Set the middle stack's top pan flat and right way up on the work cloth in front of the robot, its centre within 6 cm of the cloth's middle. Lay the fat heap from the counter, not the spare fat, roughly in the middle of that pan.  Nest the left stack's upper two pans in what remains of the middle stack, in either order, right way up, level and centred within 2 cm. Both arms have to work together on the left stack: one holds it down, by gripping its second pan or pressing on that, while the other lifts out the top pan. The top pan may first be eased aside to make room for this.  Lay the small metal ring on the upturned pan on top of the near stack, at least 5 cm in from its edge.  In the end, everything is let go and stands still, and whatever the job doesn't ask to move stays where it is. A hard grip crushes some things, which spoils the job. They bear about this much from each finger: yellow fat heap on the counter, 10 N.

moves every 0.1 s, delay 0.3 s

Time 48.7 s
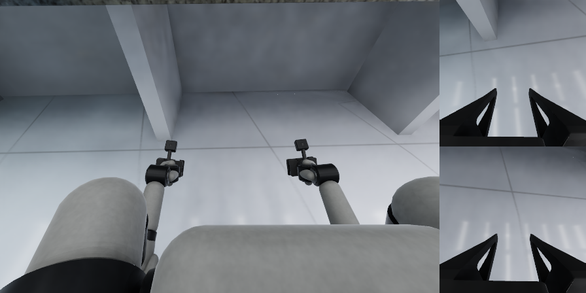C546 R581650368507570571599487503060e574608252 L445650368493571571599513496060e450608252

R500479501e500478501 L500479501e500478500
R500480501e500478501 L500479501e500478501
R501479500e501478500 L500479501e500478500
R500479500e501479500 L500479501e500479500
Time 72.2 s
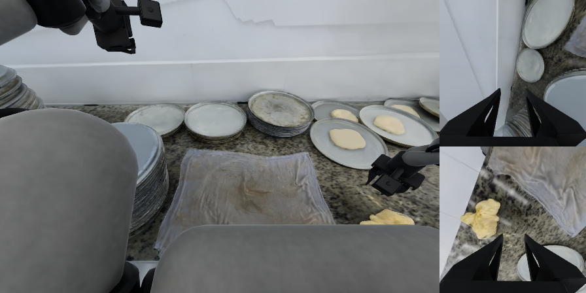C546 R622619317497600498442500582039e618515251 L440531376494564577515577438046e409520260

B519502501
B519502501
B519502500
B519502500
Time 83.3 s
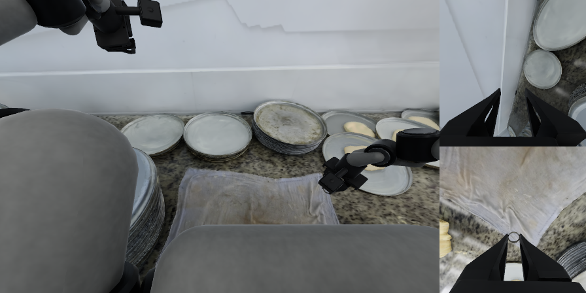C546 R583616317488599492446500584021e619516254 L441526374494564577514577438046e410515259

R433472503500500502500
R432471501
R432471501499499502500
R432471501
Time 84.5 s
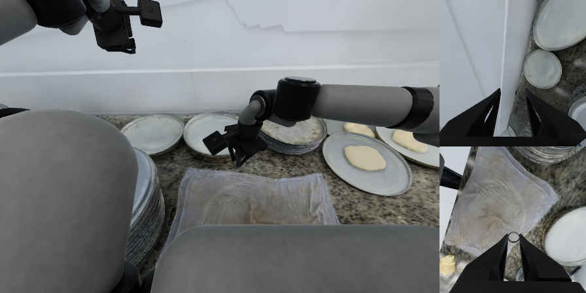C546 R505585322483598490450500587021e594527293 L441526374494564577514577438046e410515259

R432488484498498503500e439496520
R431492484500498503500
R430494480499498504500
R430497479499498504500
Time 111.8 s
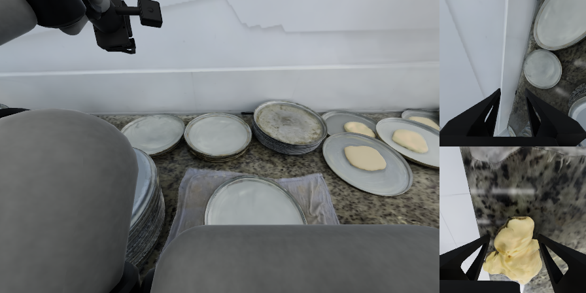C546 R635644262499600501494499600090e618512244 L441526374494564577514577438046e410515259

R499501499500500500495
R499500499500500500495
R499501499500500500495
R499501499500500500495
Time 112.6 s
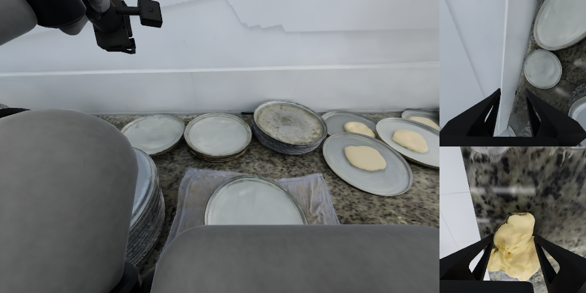C546 R635644262499600501494499600073e618512244 L441526374494564577514577438046e410515259

R500500500500500500495
R500499500500500500495
R500499500500500500495
R500500500500500500495
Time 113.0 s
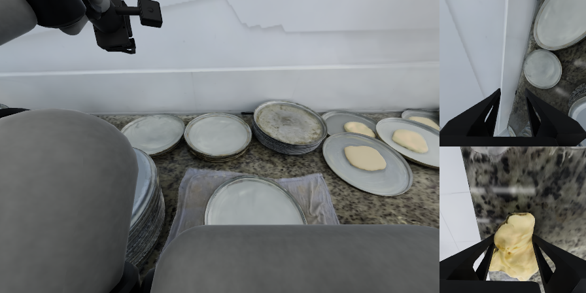C546 R635644262499600501494499600066e618512244 L441526374494564577514577438046e410515259

R500500500500500500495
R500500500500500500495
R500499500500500500507
hold
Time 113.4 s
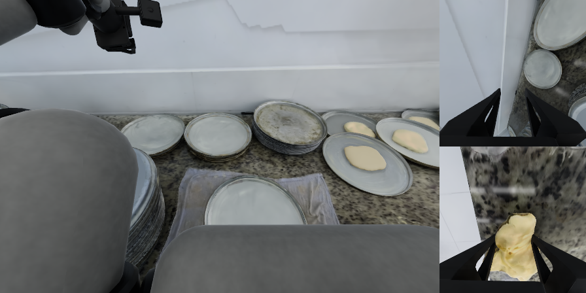C546 R635644262499600501494499600063e618512244 L441526374494564577514577438046e410515259

hold
hold
hold
R500500500500500500524
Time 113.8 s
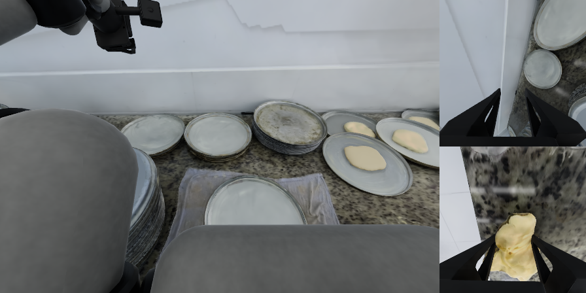C546 R635644262499600501494499600063e618512244 L441526374494564577514577438046e410515259

R500500500500500500524
R500500500500500500515
hold
hold
hold
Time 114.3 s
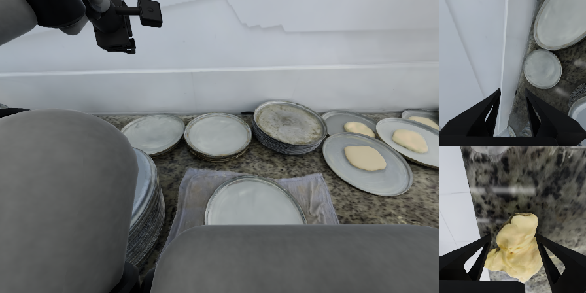C546 R635644262500600501494499600085e618512244 L441526374494564577514577438046e410515259

hold
R500503500
R500506499
R501505499500500500495
R501502500500500500495
R501501499500500500495
R501501498499501500495
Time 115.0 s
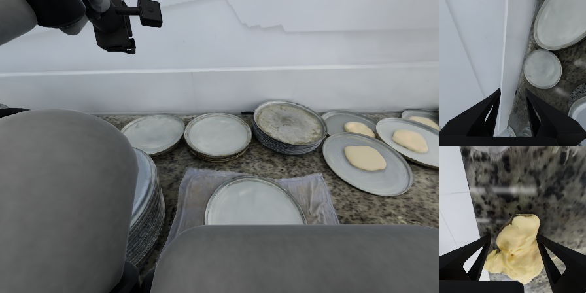C546 R635645262500600501493499600084e618513244 L441526374494564577514577438046e410515259

R500501498499500500495
R501501497499500500495
R501501497499501500495
R501501497499501500495
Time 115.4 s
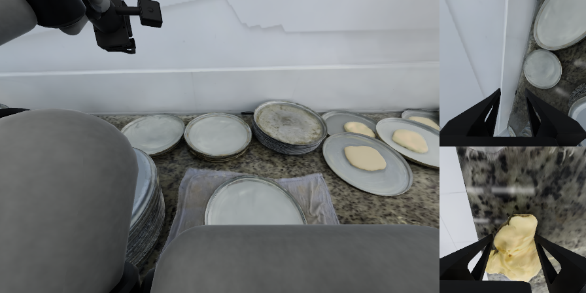C546 R635645263499600502493498600075e618513244 L441526374494564577514577438046e410515259

R501501497499500500495
R501501497499500500507
R501501497
R501500497
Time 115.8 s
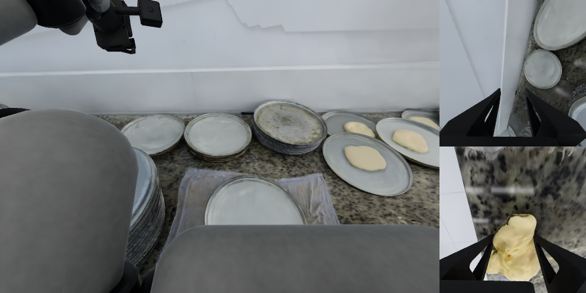C546 R635645263499600502493498600074e618513244 L441526374494564577514577438046e410515259

R501501497
R501501497
R501501497
R501501497
R501501497
R501501497499500500517
R501501497499500500517
R500501498499501499512
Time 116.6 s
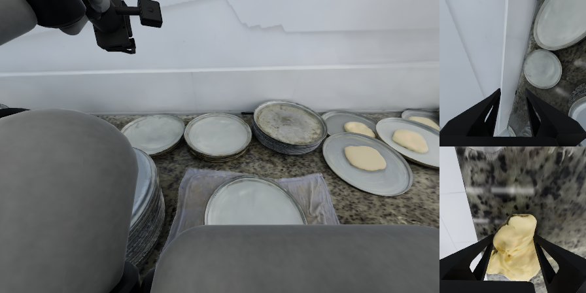C546 R635645263499600502493498600074e618513244 L441526374494564577514577438046e410515259

R500501501
hold
hold
hold
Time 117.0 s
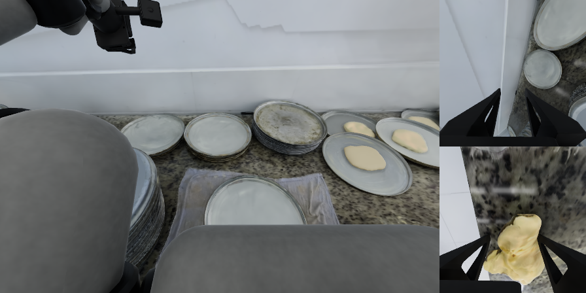C546 R636645261499600501494499600089e618513244 L441526374494564577514577438046e410515259

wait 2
R498500503
R497500505
R498501504
R498501503
R498501503
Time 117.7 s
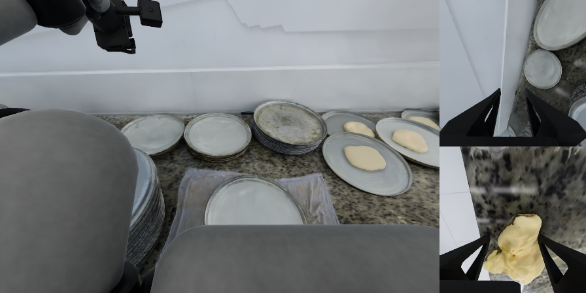C546 R636645261500600500494500600089e618513244 L441526374494564577514577438046e410515259

R499501503
R499501503
R498501503
R498501504
R498501504
R498501503
R498501503
R497498505
R497495505
R495496508
R492497512502500501500
R493498511
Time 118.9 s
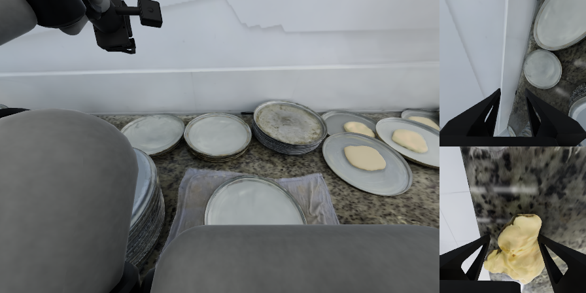C546 R636645261501600499494501600089e618513244 L441526374494564577514577438046e410515259

R496498507
R497498506
R497498506
R497498506
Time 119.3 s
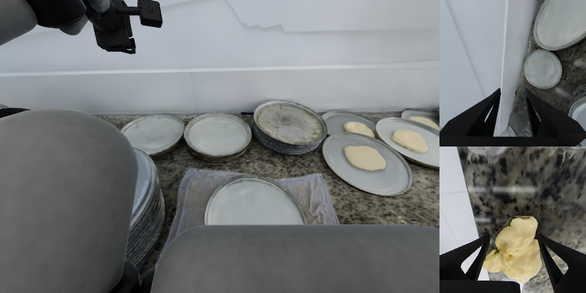C546 R635645263501600499493501600090e618512244 L441526374494564577514577438046e410515259

R497498506
R498499504
R499499503
R499499502
hold
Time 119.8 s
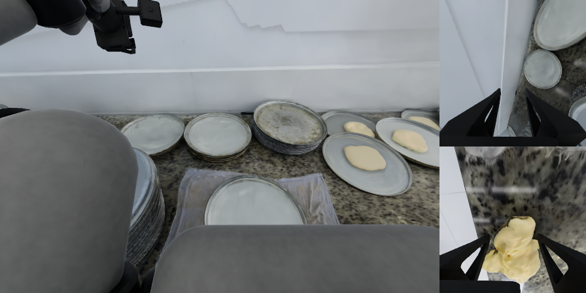C546 R634644264500600500494500600090e618512244 L441526374494564577514577438046e410515259

hold
hold
hold
R500501498499503500500
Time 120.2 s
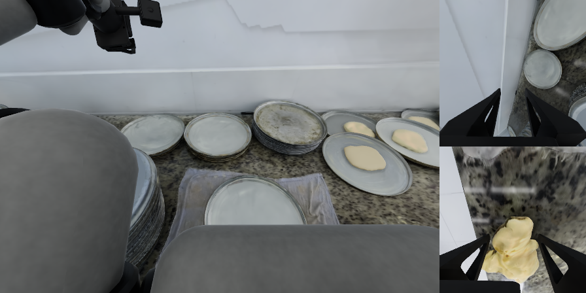C546 R634644264500600501494499600090e618512244 L441526374494564577514577438046e410515259

R499503497499506500500
R499504497500504500500
R499504498
R499504497
R500503497
R501503497
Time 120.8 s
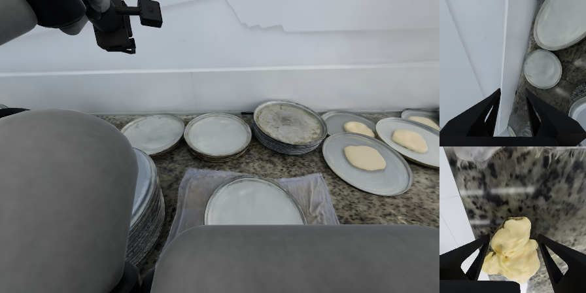C546 R634645265500600501499499600090e618513244 L441526374494564577514577438046e410515259

R501503497
R501503498
R502503498
R503503498
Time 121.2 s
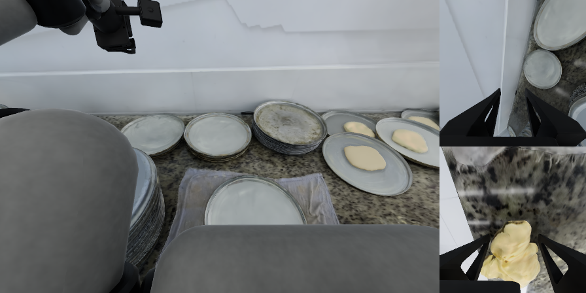C546 R632646265499600501498499600090e618514245 L441526374494564577514577438046e410515259

R503503498
R500500500
hold
R501499499
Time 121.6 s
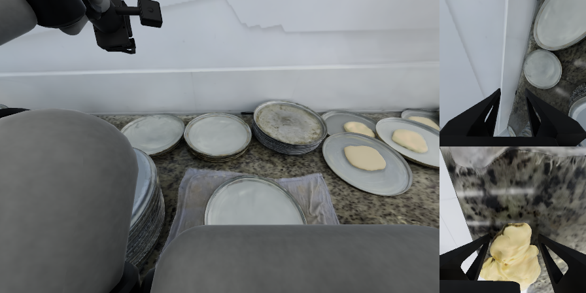C546 R632646265499600501499499600090e618514245 L441526374494564577514577438046e410515259

R503499497
R502498497
R501499497
R502499496
R503498494499500500500
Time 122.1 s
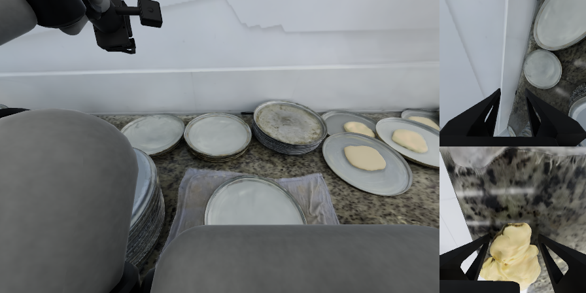C546 R632646265499600501499499600090e618514245 L441526374494564577514577438046e410515259

R505498493
R507499493499501499500
R508500494
R510499495
R507499496
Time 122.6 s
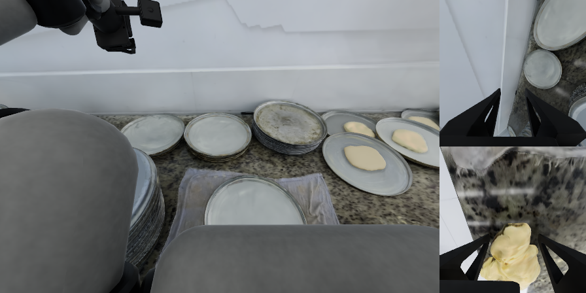C546 R632646265498600501499499600090e618514245 L441526374494564577514577438046e410515259

R503500497
R503500497
R503500497
R503500498
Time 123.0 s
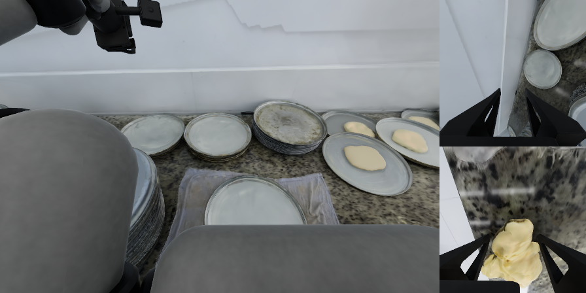C546 R633646264499600501499499600090e618514245 L441526374494564577514577438046e410515259

R503500497
R502500498
hold
hold
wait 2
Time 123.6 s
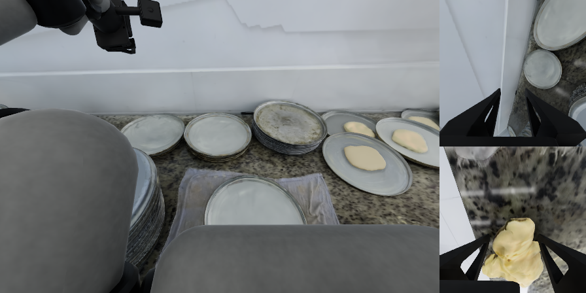C546 R634646264499600501500499600090e618514245 L441526374494564577514577438046e410515259

R503500499499501500500
R506500497500503500500
R505500497500502500495
R502500498499500500495
R501500499499500500495
R501500499499500500495
R501500499499500500495
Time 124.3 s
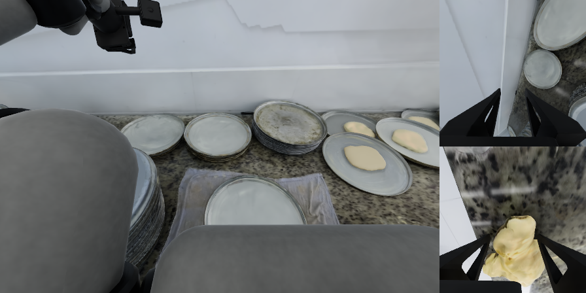C546 R636646263499600501502499600087e618514245 L441526374494564577514577438046e410515259

R501500498499500499495
R500500497499500499495
R499500498499500500495
R499500499500500500495
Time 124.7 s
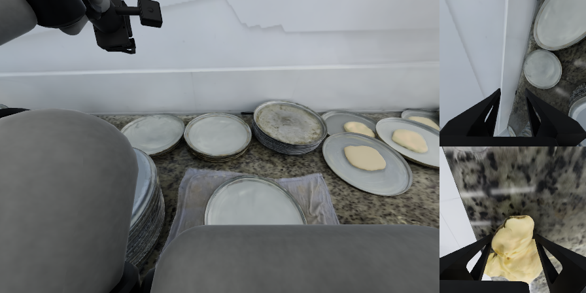C546 R636646263499600501502499600078e618514245 L441526374494564577514577438046e410515259

R499500499500500500495
R499500500500500500495
R500499500500500500495
R500499500500500500507
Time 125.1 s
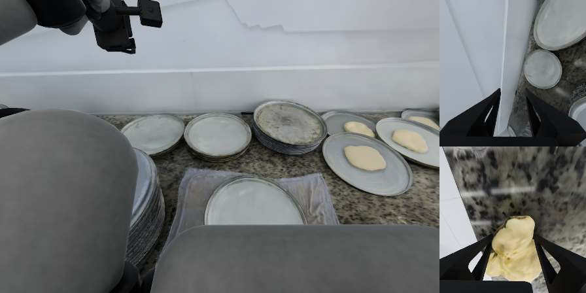C546 R636646263500600501502499600076e618514245 L441526374494564577514577438046e410515259

hold
hold
hold
R500500500500500500514
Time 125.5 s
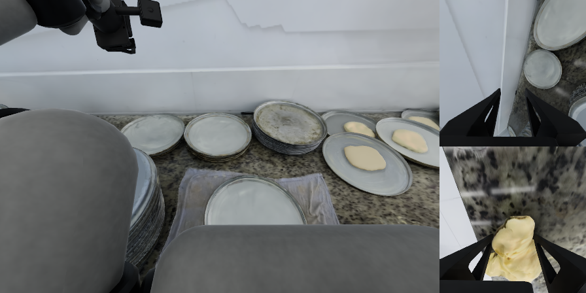C546 R636646263500600501502499600076e618514245 L441526374494564577514577438046e410515259

R500500500500500500509
R500499500500500500505
hold
hold
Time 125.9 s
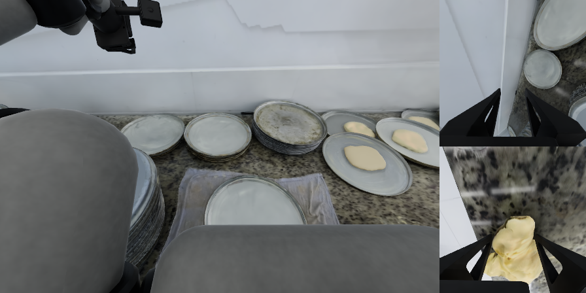C546 R636646263500600501502499600086e618514245 L441526374494564577514577438046e410515259

hold
R500500501
R500501500
R500502500
R499502500
R499502500
R500502500
R500502500
R501503499
R501502500
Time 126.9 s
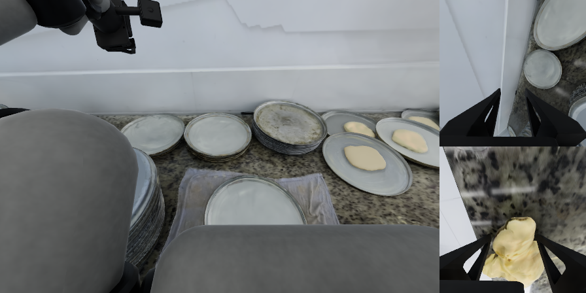C546 R636646263499600500502500600085e618514245 L441526374494564577514577438046e410515259

R500500500
hold
R500499501
R500498501
R500497501
R500497500
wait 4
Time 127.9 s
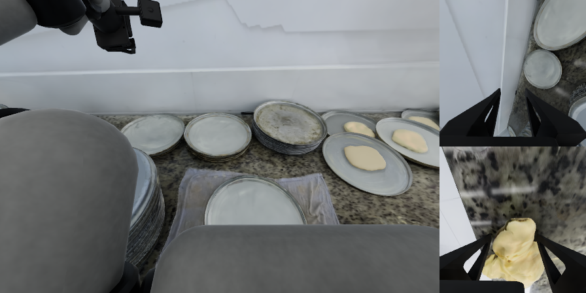C546 R636646263500600500502500600085e618514245 L441526374494564577514577438046e410515259

R501499500
R503499500
R502499500500500500495
R501500500500500500495
R501500501500500500495
R501500501500500500495
R501500500500500500495
R500500500500500501495
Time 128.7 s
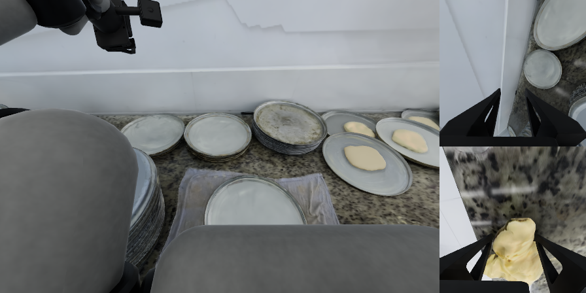C546 R636646263500600500502500600079e618514245 L441526374494564577514577438046e410515259

R500500500500500501495
R501499500500500500495
R501499500500500500507
hold
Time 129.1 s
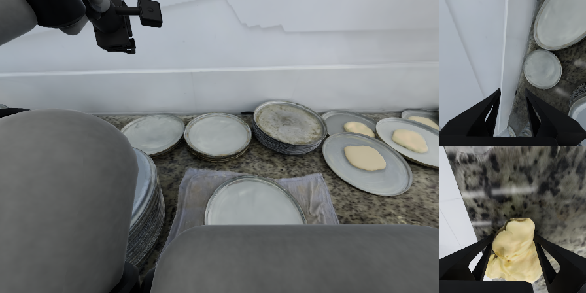C546 R635646263499600500502500600075e618514245 L441526374494564577514577438046e410515259

hold
hold
R501496502
R501493504
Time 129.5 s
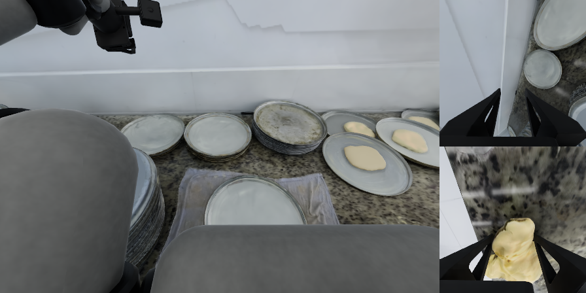C546 R635646263499600500502500600075e618514245 L441526374494564577514577438046e410515259

R502486507
R504478512
R505472518
R506470521
R510470521
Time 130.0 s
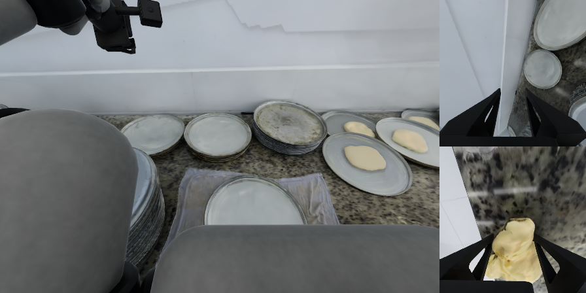C546 R637643263499600498502502600075e618512244 L441526374494564577514577438046e410515259

R512471521
R514473521
R516474522
R518476521
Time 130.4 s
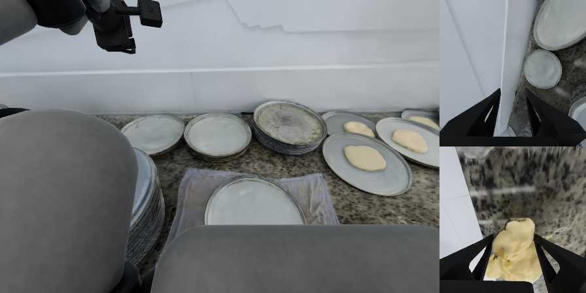C546 R640631270499600498502502600075e616505240 L441526374494564577514577438046e410515259

R524477519
R524479517
R523481518
R520483517
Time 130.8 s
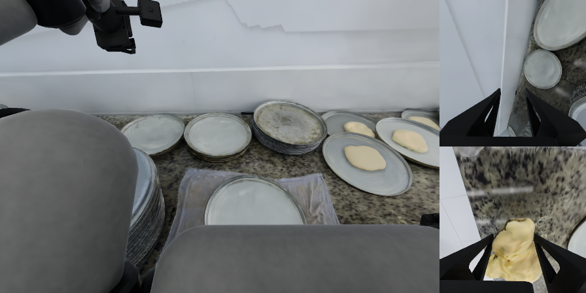C546 R646622278498600499502501600075e615502239 L441526374494564577514577438046e410515259

R519483516
R514481514
R513478512
R508476510
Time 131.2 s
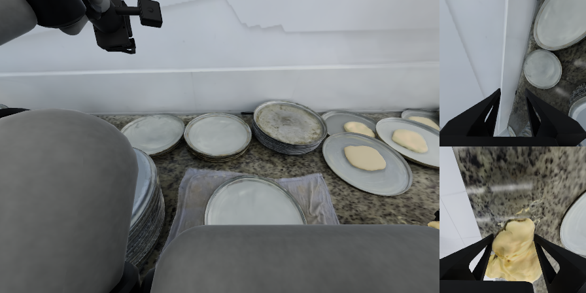C546 R655615283499600499502502600075e615502240 L441526374494564577514577438046e410515259

R507476508
R505480505
R505485504
R502492502
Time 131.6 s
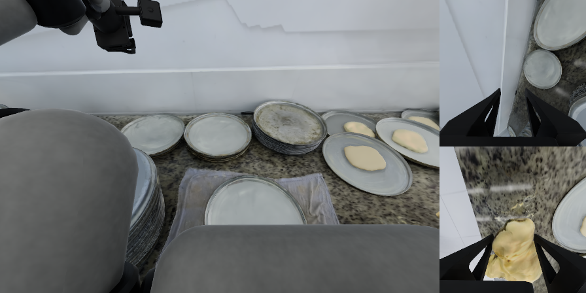C546 R658608287498600498501502600075e615501240 L441526374494564577514577438046e410515259

R501495502
R501496502
R501497502
R501497502
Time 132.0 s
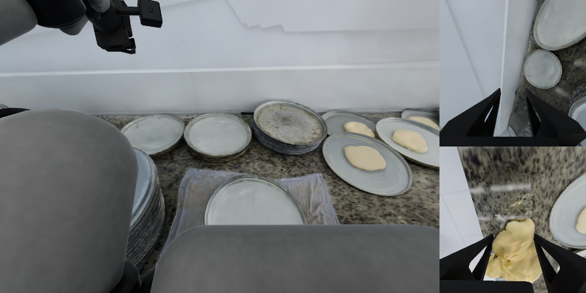C546 R659605287498600499502502600075e614500239 L441526374494564577514577438046e410515259

R500497502
R500497502
R500498502
hold
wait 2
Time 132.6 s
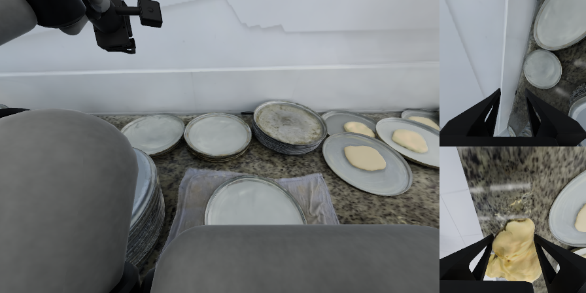C546 R660604288499600499502501600075e614500239 L441526374494564577514577438046e410515259

R494500501
R488500502500499500500
R472500504500498500500
R462501504
R450501505499497500500
R448499507500496499500
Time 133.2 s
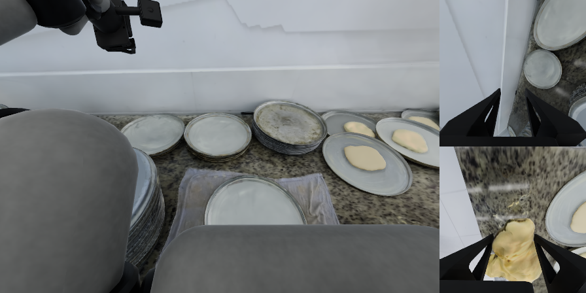C546 R655603290499600501501499600075e613498237 L441526374494564577514577438046e410515259

R445498507500496499500
R445499508499496499500
R445500508499496500500
R444500508500496500500
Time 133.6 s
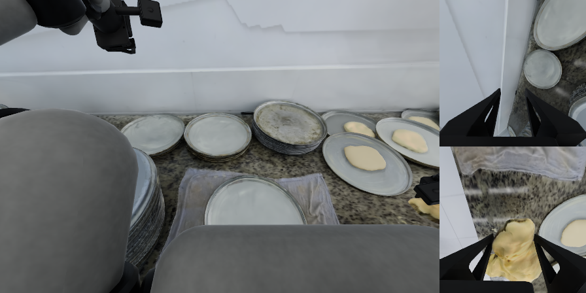C546 R633603294499600501497499600075e611495232 L441526374494564577514577438046e410515259

R444500507500496499500
R442500508500496500500
R442501509499496500500
R440502510499495500500
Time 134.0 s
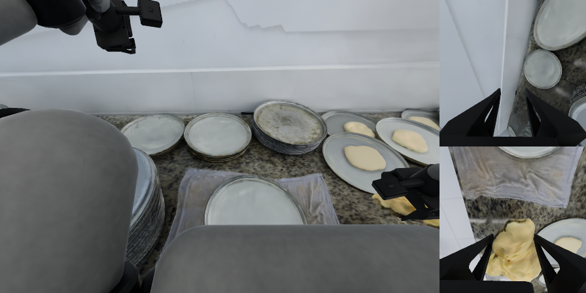C546 R610603297500600501493499600075e610495230 L441526374494564577514577438046e410515259

R440501510500495500500
R439501509500495501500
R439502508499495501500
R438501509500495501500
